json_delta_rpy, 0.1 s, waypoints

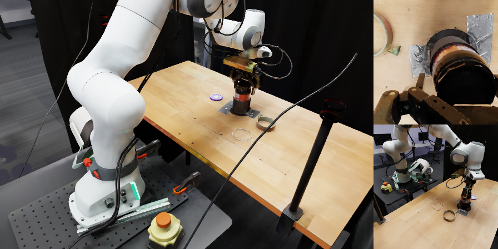R 671 113 97, 0 -1 -100, -16 99 0, 88. Camera -192 -560 674, 50 64 -58, 78 -62 0

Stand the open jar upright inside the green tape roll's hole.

{"arm": {"position": {"x": -5.7, "y": 0.2, "z": 4.3}, "rotation": {"roll": 0.7, "pitch": -0.4, "yaw": 0.1}}}
